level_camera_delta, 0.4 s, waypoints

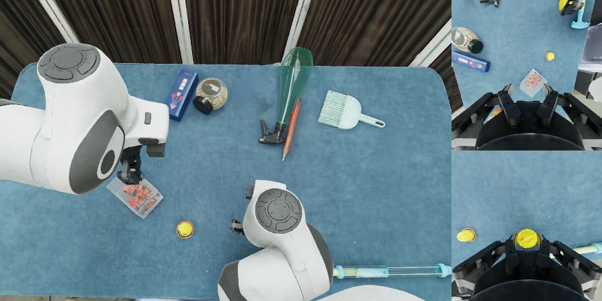R 83 781 85, 1 100 1, 99 -1 -16, 45. L -179 622 223, 0 100 -1, 1 -1 -100, 70. Camera 844, 1 93 36, 100 -1 0

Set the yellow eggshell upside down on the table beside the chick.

R501473492499500501460 L500500500500500500499
